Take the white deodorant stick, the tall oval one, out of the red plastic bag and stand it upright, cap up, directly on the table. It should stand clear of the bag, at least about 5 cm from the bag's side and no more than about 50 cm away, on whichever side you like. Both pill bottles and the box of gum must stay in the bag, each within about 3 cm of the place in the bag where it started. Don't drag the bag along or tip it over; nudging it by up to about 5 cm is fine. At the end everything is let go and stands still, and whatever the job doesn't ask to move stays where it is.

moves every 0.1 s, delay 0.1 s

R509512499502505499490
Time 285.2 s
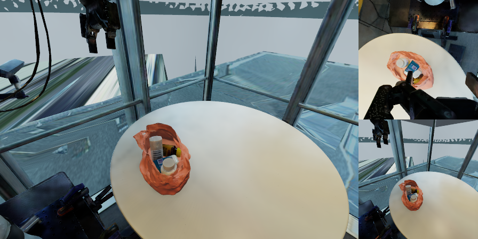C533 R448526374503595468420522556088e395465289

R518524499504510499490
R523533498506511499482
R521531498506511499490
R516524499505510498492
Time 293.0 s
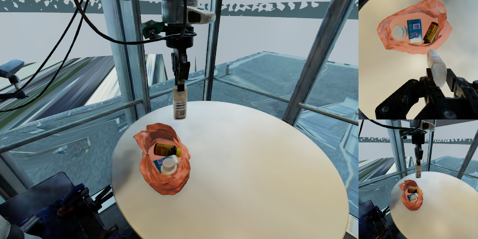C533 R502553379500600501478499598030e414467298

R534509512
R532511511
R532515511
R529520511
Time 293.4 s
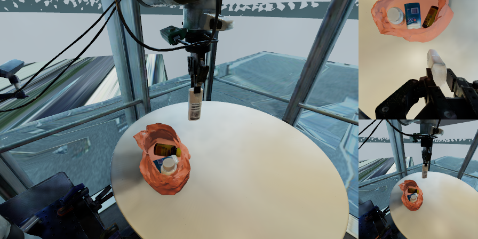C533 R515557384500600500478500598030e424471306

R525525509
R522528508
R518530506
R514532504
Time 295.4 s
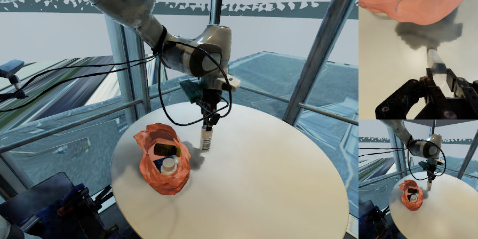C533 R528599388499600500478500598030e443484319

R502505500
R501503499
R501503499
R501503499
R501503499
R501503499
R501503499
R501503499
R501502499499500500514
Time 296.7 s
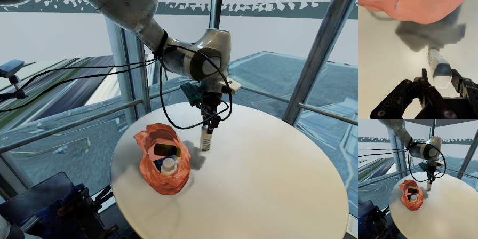C533 R529601388500600500478500598049e443485319

R499484500500500500531
R499473500500500500525
R499467500500500500516
R499455500500500500507
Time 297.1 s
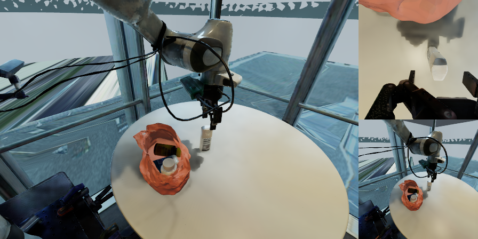C533 R529593388500600500478500598085e441483318

R498448500
R498467500
R498491501
R500509501
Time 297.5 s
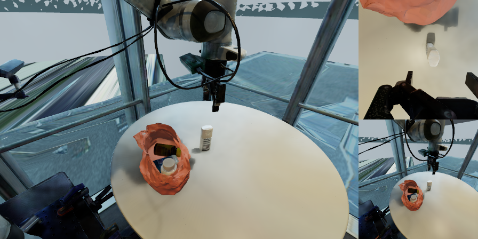C533 R528576388500600500479500598088e437479315

R501504502
R500496500
R499498500
hold
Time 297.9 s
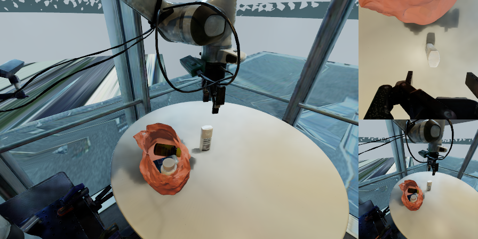C533 R529577388500600500478500598088e438480315

hold
hold
hold
hold
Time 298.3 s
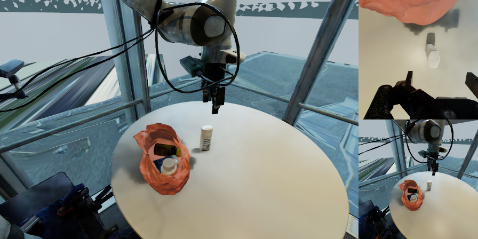C533 R528578388500600500478500598088e438480315

hold
hold
hold
hold
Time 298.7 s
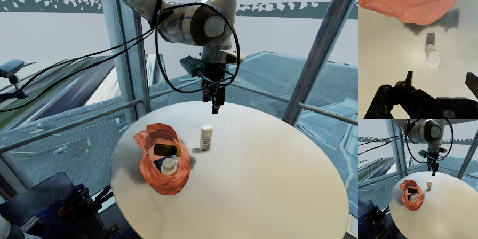C533 R528578389500600500478500598088e438480315

hold
hold
hold
hold
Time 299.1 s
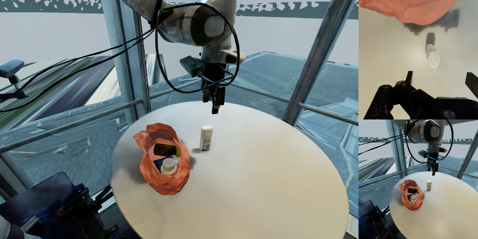C533 R528578389500600500478500598088e438480315

hold
hold
hold
hold
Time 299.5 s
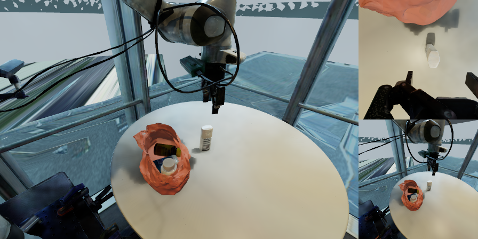C533 R528578389500600500478500598088e438480315

done
